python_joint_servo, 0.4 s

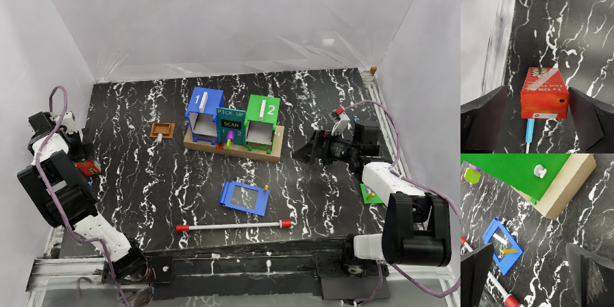R joints -5 76 35 3 -47 10, 312 -199 131, 59 69 -42, 41 -70 -58, 89. L joints 34 102 69 -27 9 16, 345 521 78, 50 15 -85, 28 -96 -1, 72. Camera -184 18 967, 51 1 -86, -2 -100 -3
right.servo_j([-0.081, 1.319, 0.606, 0.053, -0.828, 0.180])
right.gripper.move(0.089)
left.servo_j([0.595, 1.785, 1.209, -0.472, 0.151, 0.276])
left.gripper.move(0.072)

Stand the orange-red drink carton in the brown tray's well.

left.servo_j([0.590, 1.798, 1.183, -0.459, 0.176, 0.280])
